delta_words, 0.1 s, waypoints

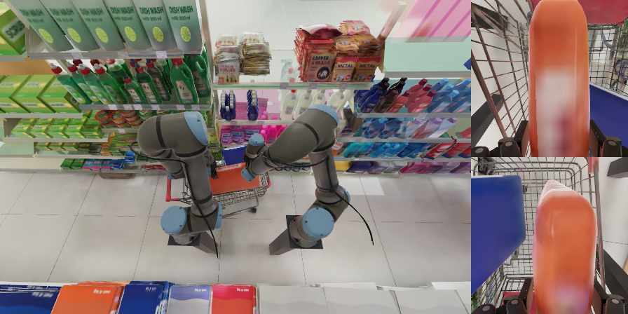R 38 1128 595, -16 99 -4, 14 -1 -99, 62. L -162 1150 563, 16 99 1, -14 1 99, 62. Camera 740, -2 86 51, 100 3 0

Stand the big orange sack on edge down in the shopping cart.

R down 16 away 2 ccw 1 tipleft 1 close 17 L right 2 down 18 away 2 tipaway 0 close 18
